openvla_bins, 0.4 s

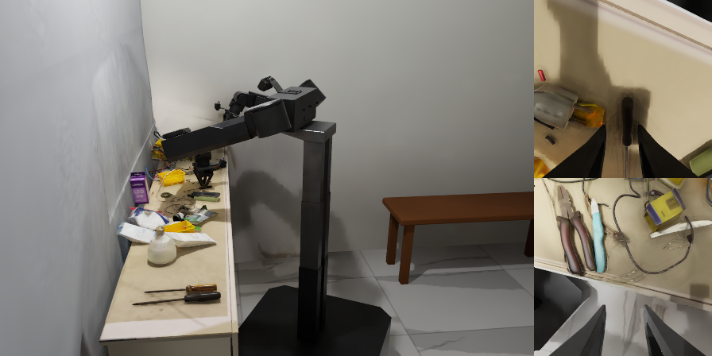R -202 -242 2479, -43 89 17, -32 -33 89, 36. L -274 30 2160, -1 94 35, 44 32 -84, 31. Base. Camera 787, 0 -94 -34

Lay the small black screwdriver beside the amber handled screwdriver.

128 128 128 128 128 128 91 130 131 128 127 128 127 83 128 128 128
